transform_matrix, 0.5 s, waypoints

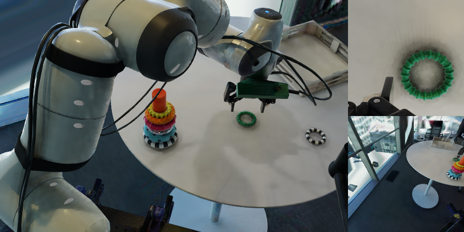R 577 -307 57, -2 -1 -100, -21 98 -1, 88. Camera -210 -283 881, 64 17 -75, 27 -96 0
matrix: -0.977 -0.211 -0.023 0.577 -0.211 0.977 -0.013 -0.307 0.026 -0.008 -1.000 0.057; gripper: 0.088

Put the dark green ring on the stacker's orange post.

matrix: -0.975 -0.221 -0.003 0.584 -0.221 0.975 -0.002 -0.309 0.004 -0.002 -1.000 0.057
